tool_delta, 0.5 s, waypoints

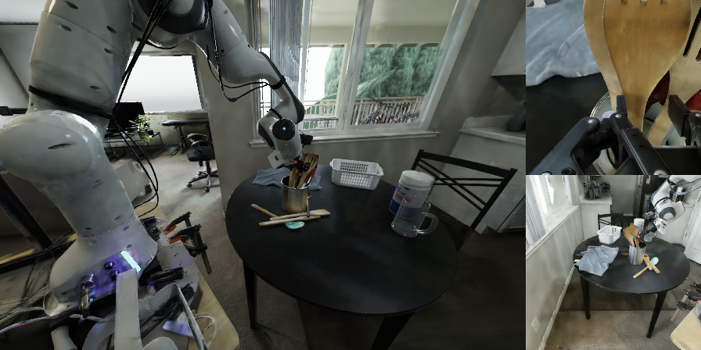R 151 356 741, 27 71 65, 90 6 -44, 43. Camera 579, -1 46 89, 100 3 0

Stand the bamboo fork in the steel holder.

R516499422500500500499
